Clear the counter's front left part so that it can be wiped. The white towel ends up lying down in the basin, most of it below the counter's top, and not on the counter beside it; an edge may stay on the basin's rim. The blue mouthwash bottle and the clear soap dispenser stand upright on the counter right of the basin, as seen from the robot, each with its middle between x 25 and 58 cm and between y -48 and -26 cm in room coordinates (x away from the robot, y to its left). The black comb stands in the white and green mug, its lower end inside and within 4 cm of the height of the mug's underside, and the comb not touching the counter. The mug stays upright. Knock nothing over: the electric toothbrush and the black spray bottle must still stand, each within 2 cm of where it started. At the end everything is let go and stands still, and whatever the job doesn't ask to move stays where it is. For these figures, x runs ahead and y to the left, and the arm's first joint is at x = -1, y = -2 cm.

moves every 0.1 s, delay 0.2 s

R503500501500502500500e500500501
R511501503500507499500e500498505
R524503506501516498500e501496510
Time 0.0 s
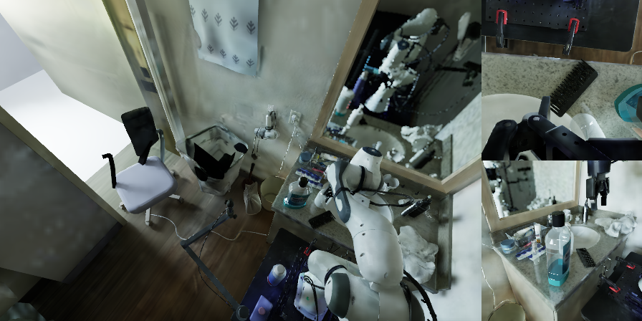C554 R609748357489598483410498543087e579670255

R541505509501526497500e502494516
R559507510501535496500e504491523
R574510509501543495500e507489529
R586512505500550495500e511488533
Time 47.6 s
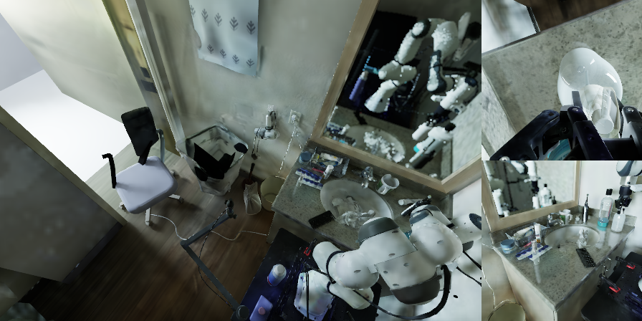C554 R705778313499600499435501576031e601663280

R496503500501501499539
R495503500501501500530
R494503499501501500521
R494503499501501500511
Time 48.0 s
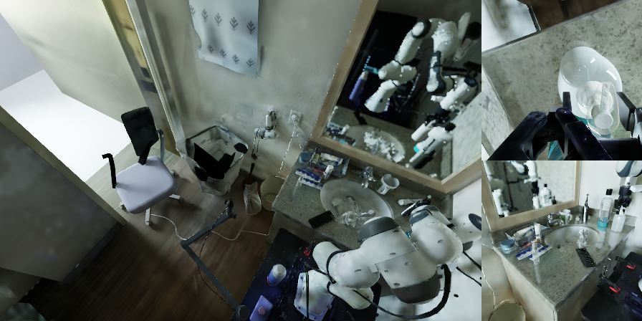C554 R705778314500600499435501576054e601663281

R495503499
R495502499
R497500500
R498498500
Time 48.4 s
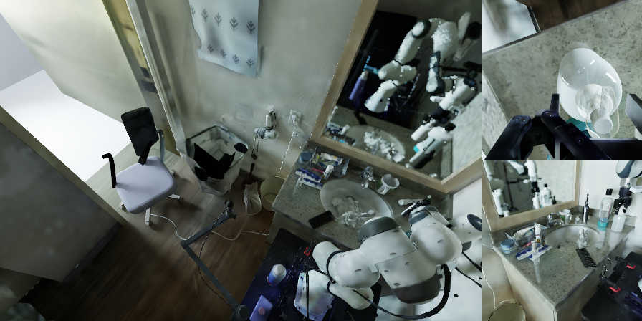C554 R705779313500600499435501576070e601663281

R498497501
R499498501
R499499502
hold
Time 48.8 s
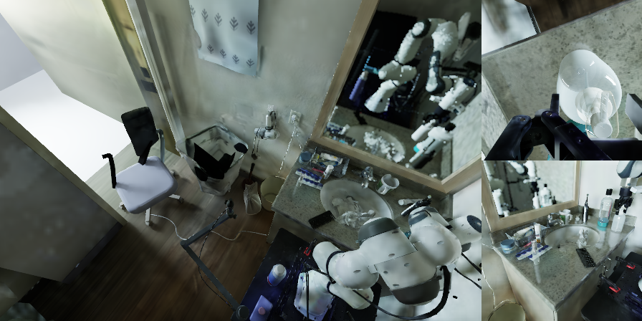C554 R704779313500600500436500576070e601663280

R500481502500500501517
R500461502500500501517
R499442502500500501514
R499429502
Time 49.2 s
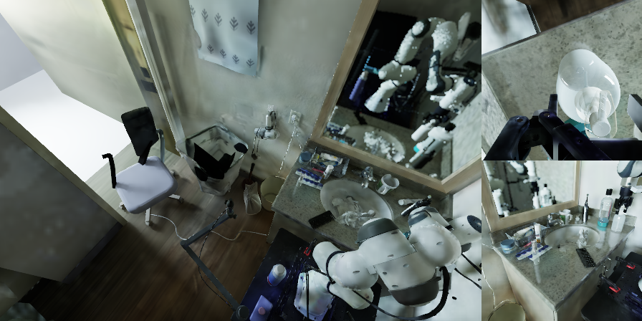C554 R704778313500600500436500577078e599663279

R487433511
R476443519
R472463523
R474479521
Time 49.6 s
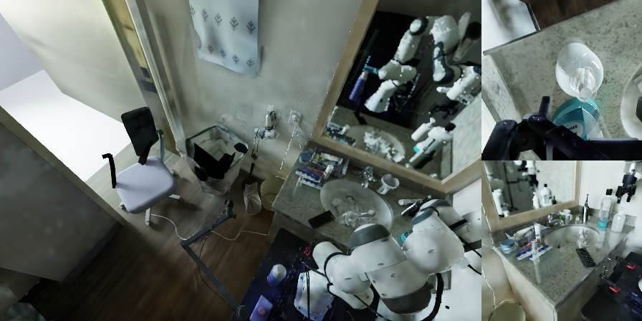C554 R703760314501600502436499577087e592663275

R479490516
R483497511
R485500508
R487499507
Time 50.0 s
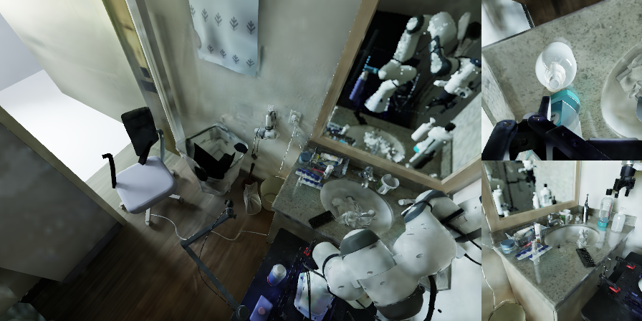C554 R696752321501600501436500576087e586664272

R487498507
R488497507
R487497507
R489498506
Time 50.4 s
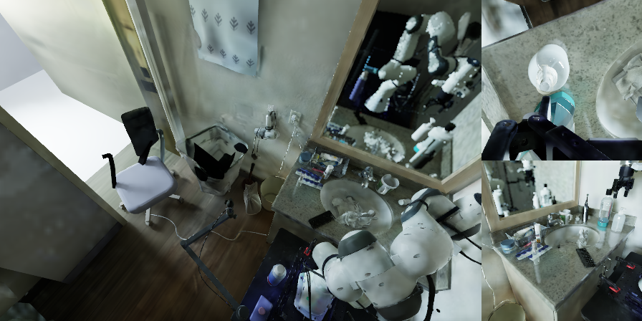C554 R693752323501600501436500577087e585664272

R491498505
R493499503
R494499503
R494499502
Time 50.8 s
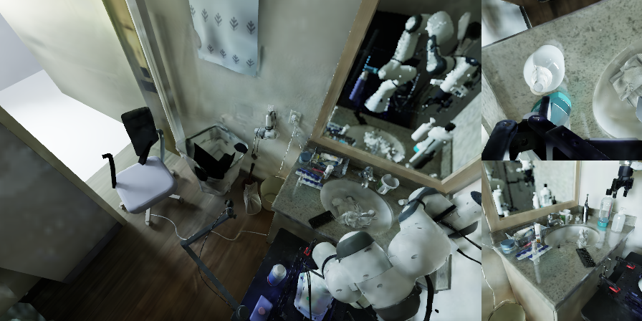C554 R692752324501600501436500577087e584664271

R495499502
R496499502
R498499502
R500498502
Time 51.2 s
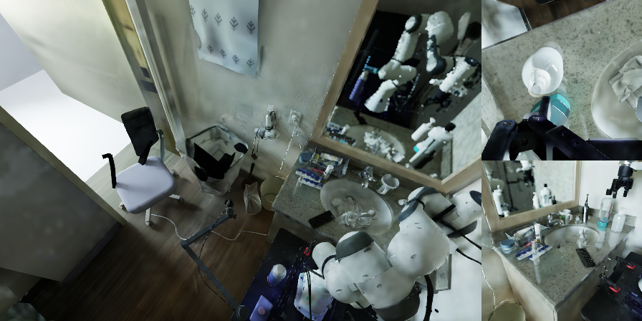C554 R691752324500600500436500577087e584664271

R501498501
R501498501
R501498501
R501499501
hold
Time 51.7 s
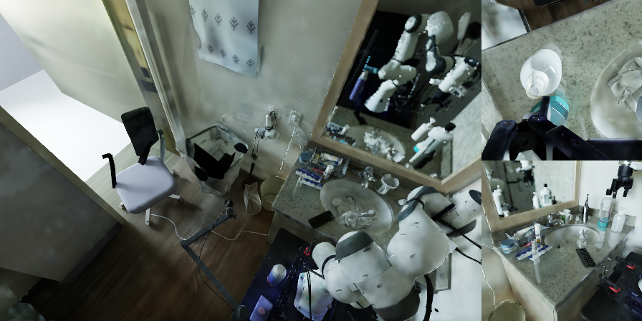C554 R690752324500600500436500577087e584664271

hold
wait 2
R497506507499501502500e506498504
R486521526498503509500e520496515
R468542553495507518500e540493531
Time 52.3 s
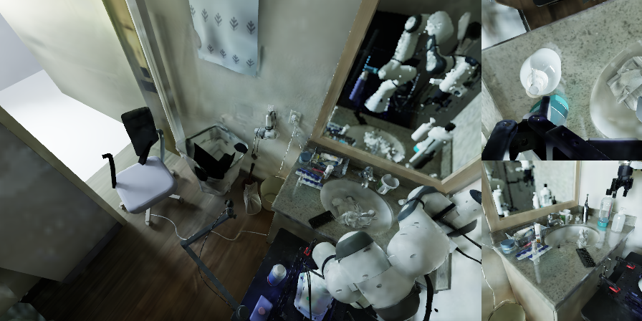C554 R690752324500600500436500577087e584664272

R447566578491510527500e562493552
R425584594485512533500e577498572
R445567569486509525500e564501561
R433570566482510527500e565509571
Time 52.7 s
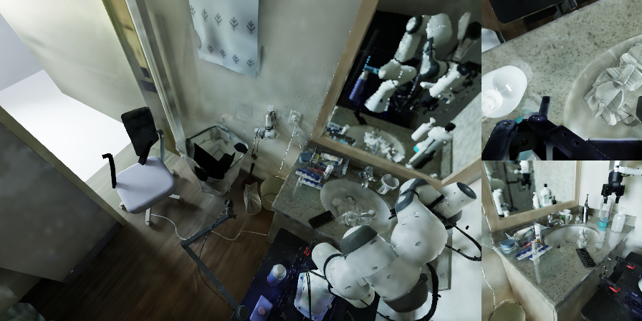C554 R677762339482598498442491581087e591663278

R419568561479511529500e561519575
R403566559476512531500e557526579
R407561549475510527500e549530575
R432546533479507519500e536527560
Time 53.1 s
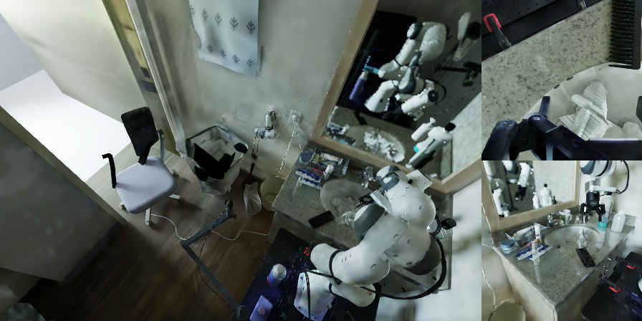C554 R651783361453587485454490588087e608665297

R465528518487504511500e523519538
R491511507493503505500
R505500502497503502500
R507496500499503500500
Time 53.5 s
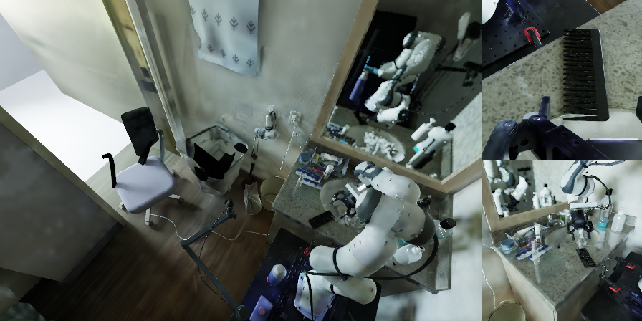C554 R628797371436571472459499591087e618671314

R506497499
R504499497
R503500496
R502500497
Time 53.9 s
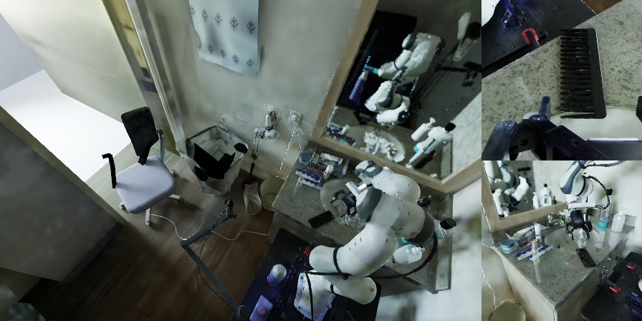C554 R629797372435571472460499592087e619672315

hold
hold
R498500499
R498500499
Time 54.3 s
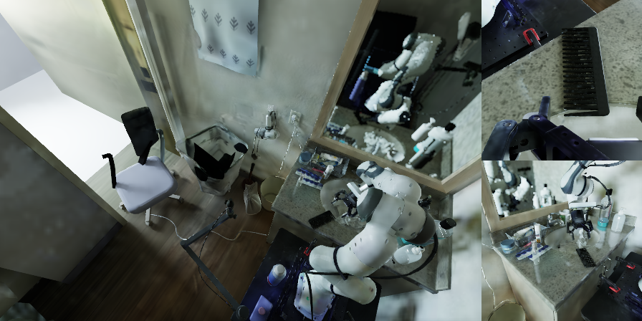C554 R630797371434570473462500592087e620672315

R498500499
R498500499
R498500499
hold
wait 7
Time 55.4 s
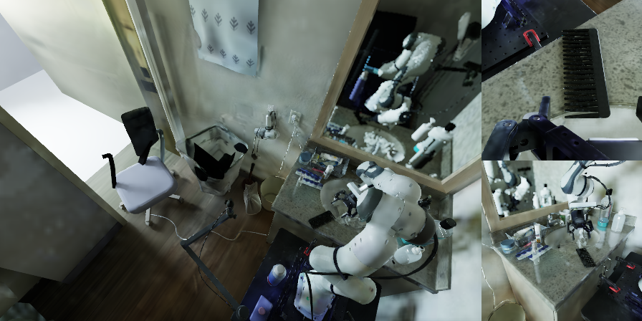C554 R629796371434570473462500592087e619672314

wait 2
R495512499500499500493
R490521497500498500493
R487528496500498500495
R487529497
R491524499
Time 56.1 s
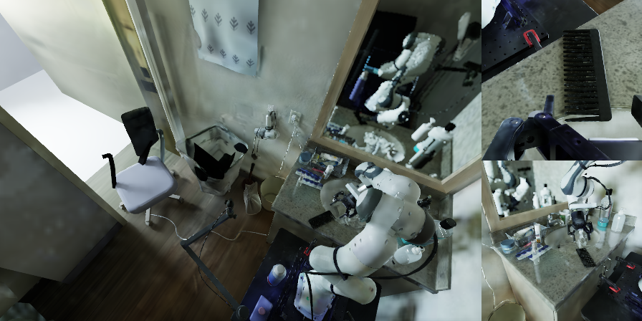C554 R627798370435571472461500592080e619672315

R496521500
R499519502501498501500
R501516503
R501516503
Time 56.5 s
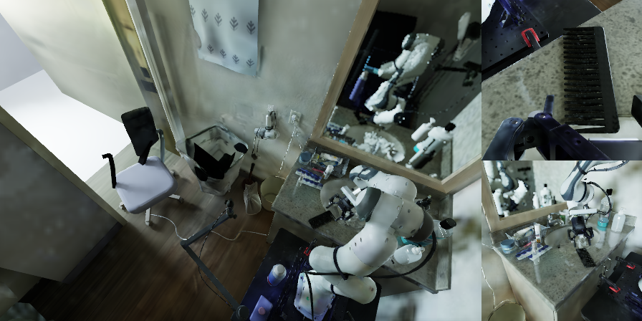C554 R624804369435570471461501592080e619673316

R502516503
R502514503
R502514503502498501500
R502514503502498501500
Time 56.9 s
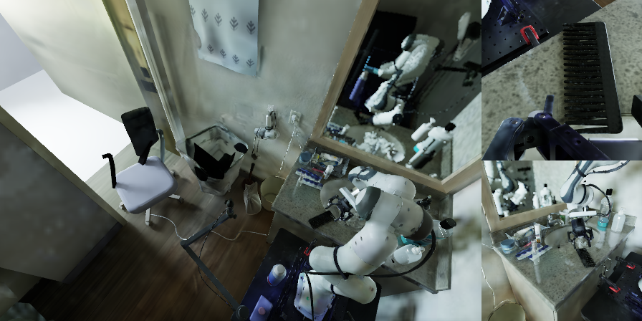C554 R624806369435570471461502592080e620674317

R502514503502498501500
R502515503502498501500
R502513503502498501500
R502511503502498501500
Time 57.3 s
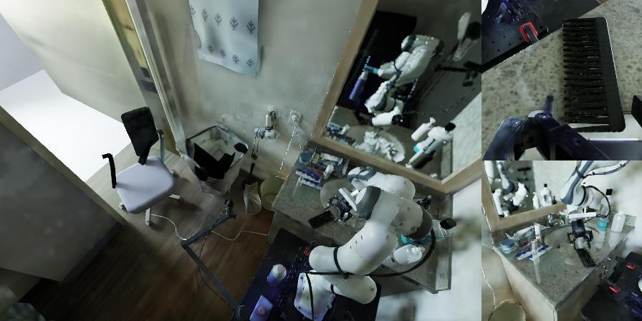C554 R624808369435571471461502592080e621674318

R502509503503498501500
R502508503503498501500
R502507503502498502500
R502507502502498502500
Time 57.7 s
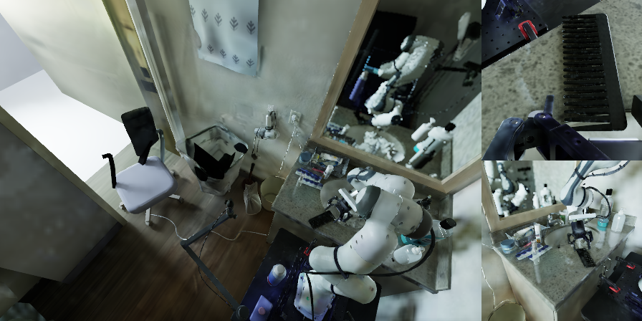C554 R624809369436571471461502592080e621675319

R502506502502498501500
R502506502
R502505502
R502505502
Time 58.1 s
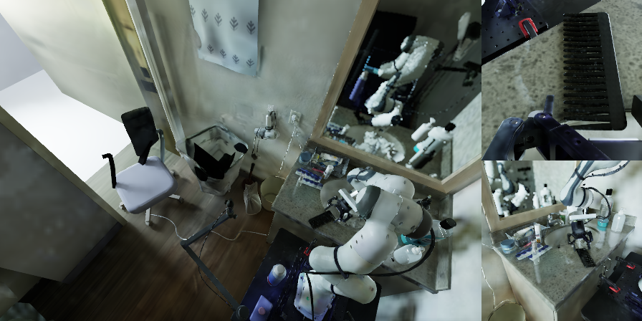C554 R624810369436571471460500591080e621675319

R502505502
R502505502
R502505502
R502505502
R502505502
R502505502
R502505502
R502501502
R502496502
R502496502500500501460
R502496502500500501460
R501497501500500500460
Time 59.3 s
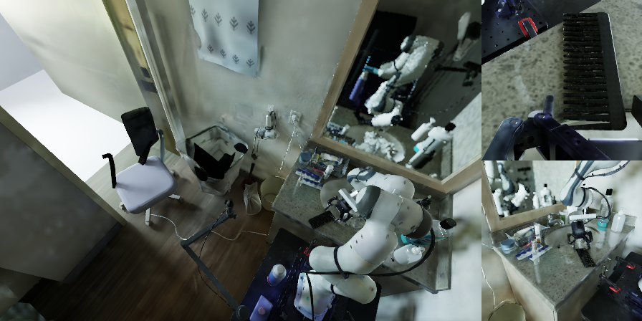C554 R624810369436571471459500591078e621675319

R500499500500500500460
R500500500500500500460
R500500500500500500460
R500500500500500500460
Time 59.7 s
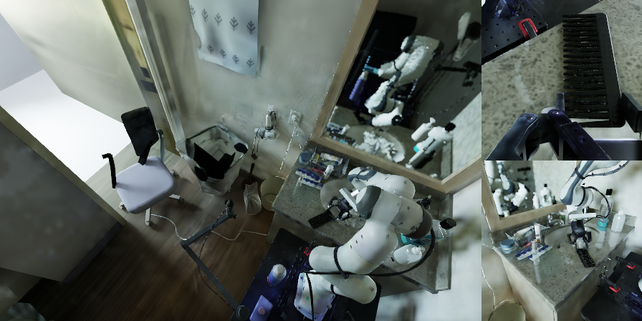C554 R624809370435571471459500591061e621675319

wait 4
R500496500
R500492500
R500475500
R500459500
R501439502
R502425503
R504417505
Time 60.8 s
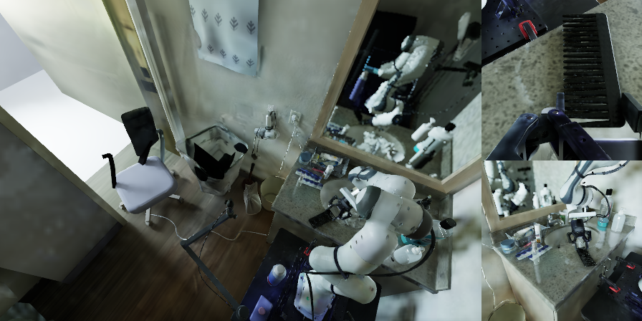C554 R624806370435570471459499591061e620674318

R505416504
R506418504498502499490
R507421503497502499490
R506442500497502499490
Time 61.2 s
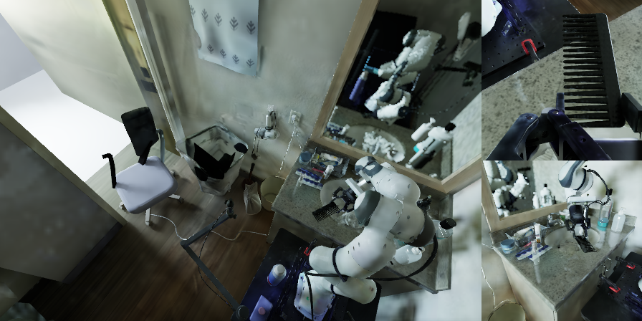C554 R625786373435571472458497591061e615669311

R504463497496502499490
R502480494496502499490
R501488492495502499490
R501489492495502499490
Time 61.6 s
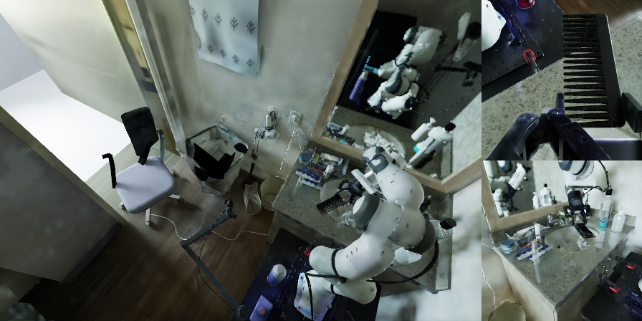C554 R627772376435571473458496590061e612667307

R501489492495502500490
R502490494497501499490
R503492495
R503495496
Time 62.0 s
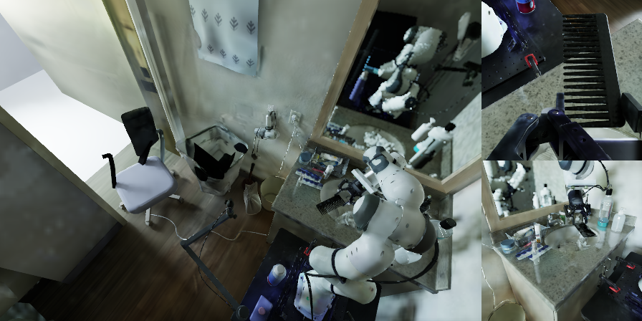C554 R626771375435570472459498591061e612667306

R502497497
R501499498
hold
R499502499
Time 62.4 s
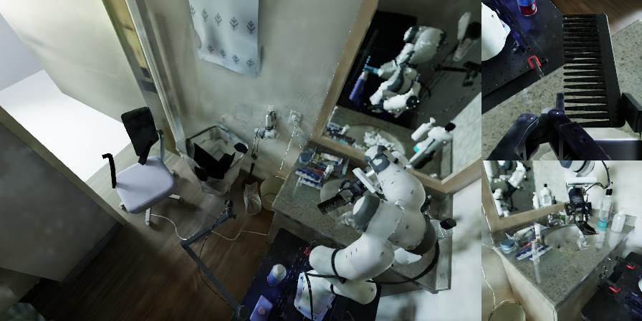C554 R627769374435571471459500591061e611667306

R499502500
R499502500
R499502500
R499502500
R499502500
R499502500
R499502500
R500503501e500500500
R504505503502500498490e499500499
R511510506505500495490e498499498
R520515510508500491490e497498496
R528519513511499487490e495497493
R535520515514498484490e493496490
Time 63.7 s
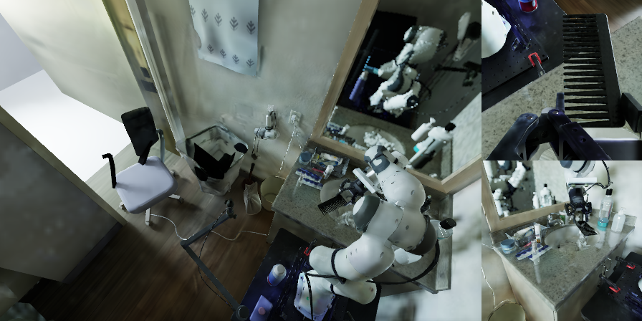C554 R628770375437573472460500591061e611667305

R542519516517497481490e490495487
R548516518519496478490e488494483
R553511518521495476490e486493481
R556505519522494474490e485493479
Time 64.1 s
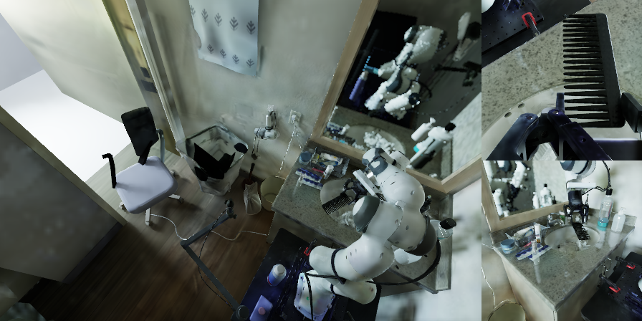C554 R639777380450585481459496591061e611666304

R559499520523493473490e484493478
R560492520523491472490e484493478
R559485520522490471490e484494478
R557478519522489470490e484494478
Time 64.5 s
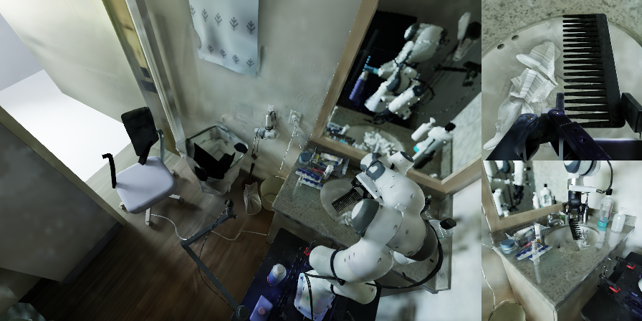C554 R656779388475597499452489587061e608665301

R553471519521489469490e484495478
R548465517520488470490e484495478
R542460515519488470490e484496479
R536456513518488471490e485497480
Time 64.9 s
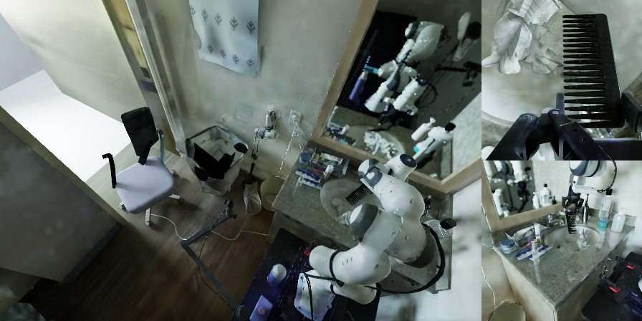C554 R674773396504598520441486580061e605664296

R530454511517489473490e485497481
R524455507515489475490e486498482
R519457504513490477490e488498484
R514461502511491479490e489499485
